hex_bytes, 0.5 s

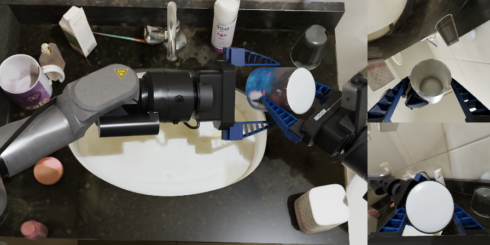R 171 831 327, -72 18 67, 68 35 65, 79. L 156 844 326, 96 26 12, 1 -45 89, 100. Camera 984, 0 95 31, 100 0 0

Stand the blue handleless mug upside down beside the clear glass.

7F69807A085A7BB80667897A7205199936E6A0B00F
